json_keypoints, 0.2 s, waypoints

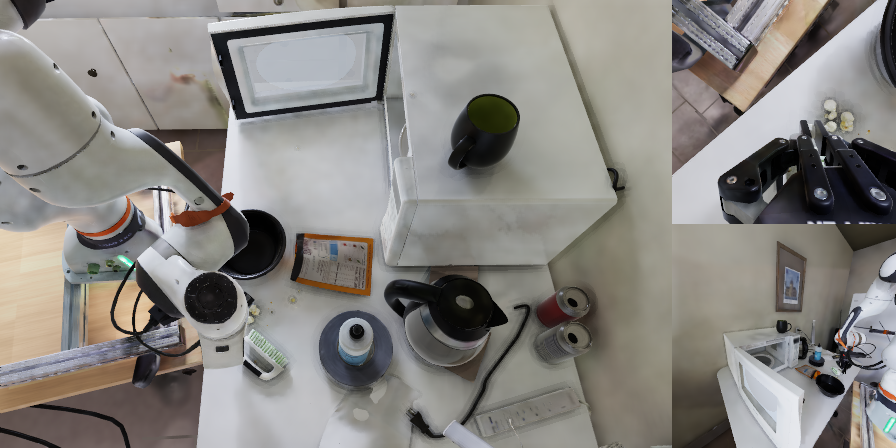R 193 -246 68, -13 17 -98, 79 62 0, 12. Camera 357 -515 960, 11 45 -89, 97 -24 0
{"arm": {"points": [208.5, -266.0, 185.0, 180.9, -255.5, 67.6, 205.9, -236.0, 67.8]}}

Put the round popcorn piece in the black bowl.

{"arm": {"points": [208.3, -267.7, 184.1, 180.4, -257.2, 66.8, 205.5, -237.5, 66.9]}}
